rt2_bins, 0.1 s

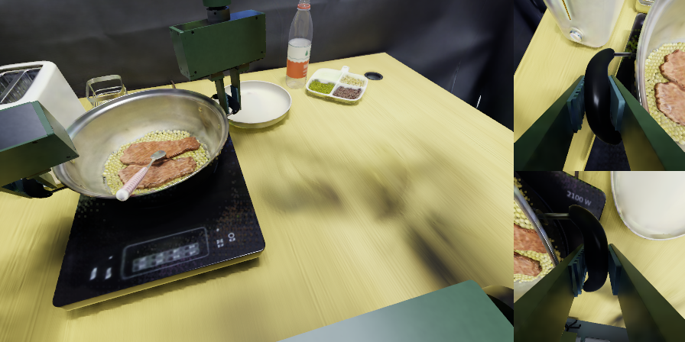R 576 -71 117, -7 -1 -100, 38 -93 -1, 22. L 447 242 116, 47 19 -86, 37 -93 0, 23. Base. Head -14 47. Camera 144 -17 389, 66 -16 -74, -25 -97 -1

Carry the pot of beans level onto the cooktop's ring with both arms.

0 128 129 130 128 128 128 255 128 128 129 128 128 128 255 128 128 128 128 128
